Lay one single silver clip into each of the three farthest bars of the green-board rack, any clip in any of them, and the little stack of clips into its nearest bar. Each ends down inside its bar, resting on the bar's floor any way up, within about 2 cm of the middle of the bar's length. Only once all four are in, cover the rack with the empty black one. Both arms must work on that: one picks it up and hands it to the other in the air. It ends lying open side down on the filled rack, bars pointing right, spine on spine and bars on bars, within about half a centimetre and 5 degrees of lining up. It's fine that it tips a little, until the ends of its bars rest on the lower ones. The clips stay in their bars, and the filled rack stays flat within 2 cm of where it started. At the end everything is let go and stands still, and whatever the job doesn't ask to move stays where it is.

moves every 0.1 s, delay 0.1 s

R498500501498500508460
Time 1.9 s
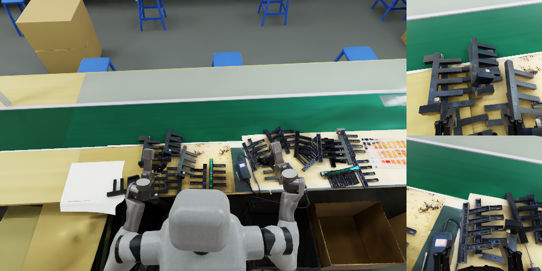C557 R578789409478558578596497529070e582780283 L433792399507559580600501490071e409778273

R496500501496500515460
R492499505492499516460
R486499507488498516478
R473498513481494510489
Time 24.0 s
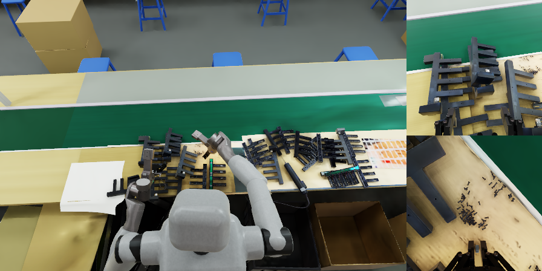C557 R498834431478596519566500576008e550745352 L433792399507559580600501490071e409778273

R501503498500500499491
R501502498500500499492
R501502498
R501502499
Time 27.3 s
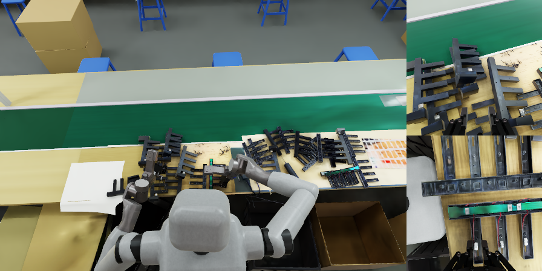C557 R519831383471596503510500599012e600739337 L442792396524559577595500470032e399773273

R500484500 L543502483495529504500e456464526
R504483502501500505517 L542504483495529506500
R509486504501499509517 L542504484494528507500
R519485504500499515511 L542507484493527508500
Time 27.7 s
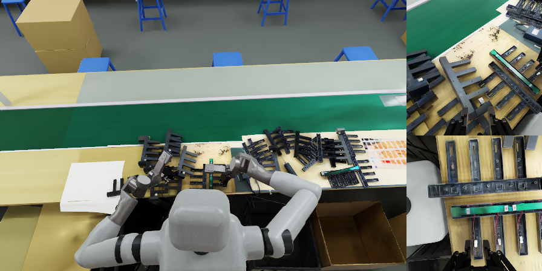C557 R519825383467594503509500600022e603737335 L461793387550567556575500434030e385761284

R523482503500499520500 L542508486494527510500
R531480505500500522500 L541514486493526512500
R532478505499499524500 L541517487493525513500
R534478506499499525500 L535526489494524515500e518480561
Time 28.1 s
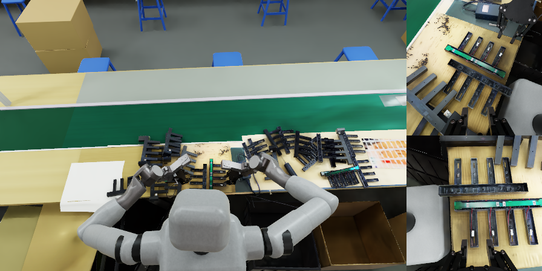C557 R526816384438579501504502600028e613734325 L478799380555579527544500410030e386754305

R534479506500500524500 L528534491495523517500e524478560
R530484505500500520500 L517542495496521521500
R525488504500500516500e499511494 L512545497497520522500
R516492503499500511500e498511497 L506540498497515520500
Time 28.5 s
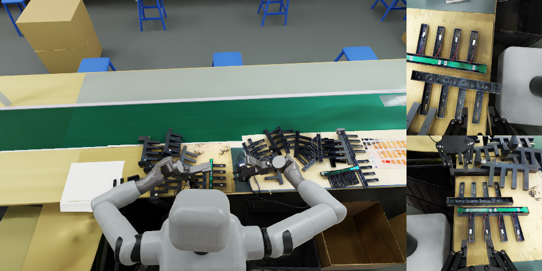C557 R537807386416554500501502600028e617734319 L488814375537593505513500401030e396747327

R509495502499500508500 L502534500498511518500
R504497501500499504500 L500523501500507513500
R502500501 L500515500500504508500
L499508500500501504500
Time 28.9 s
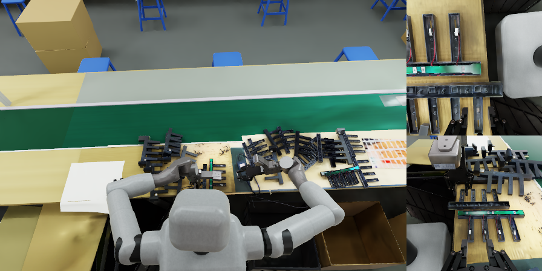C557 R541805387411545499501503600028e616737318 L489827375515599499498500400030e408744339

L499503501
hold
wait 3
L499507500
L498515499
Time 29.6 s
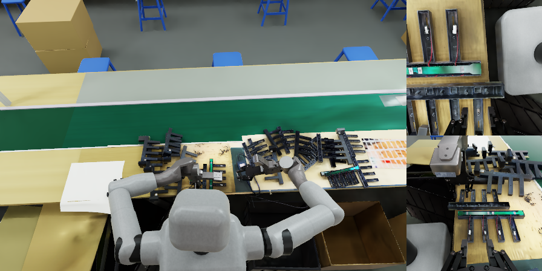C557 R541805387411545499500503600028e616737318 L489828375514599500498500400030e410744339

L498517497
L500514497
L501508499500500500490
L500505499500500500490
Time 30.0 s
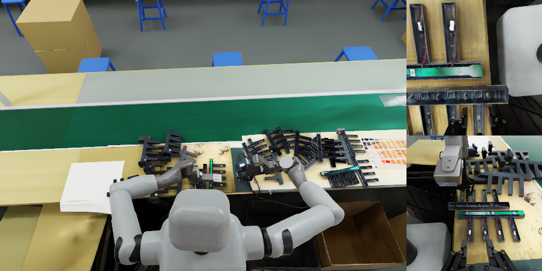C557 R541805387411545499500503600028e616737318 L488833375514599500498500400029e410746338

L500502499500500500481
L500501499499500500486
L500501499499500500493
L500501499500500500495
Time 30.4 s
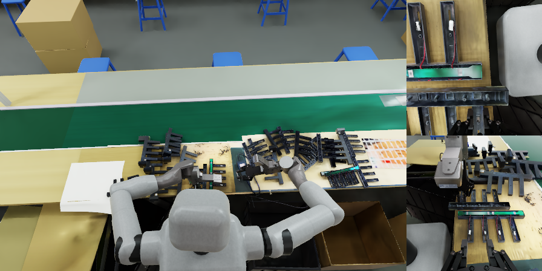C557 R541805387411545499500503600028e616737318 L489834375514599500498500400014e411746338

L500501499500500500495
L500501498500500500495
L500494499
L500487499
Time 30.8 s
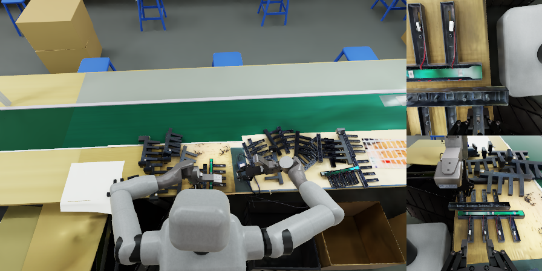C557 R541805387411545499500503600028e616737318 L489834375514599500498500400014e410746338

L500473501
L500464502
Re501494502 L502471503501500495490
Re501494502 L503483502501500490490
